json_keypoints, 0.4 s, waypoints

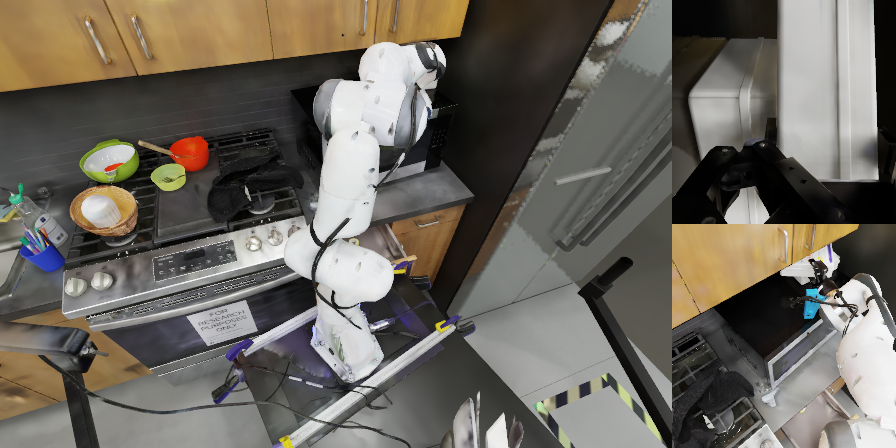R 610 548 563, 49 87 0, 1 0 100, 66. Camera -222 -354 1039, 36 57 -74, 85 -53 0
{"arm": {"points": [551.5, 443.2, 563.3, 610.2, 547.9, 520.3, 610.7, 547.5, 606.5]}}

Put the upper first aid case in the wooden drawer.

{"arm": {"points": [541.3, 431.3, 583.1, 600.1, 535.8, 559.7, 600.5, 535.8, 605.9]}}
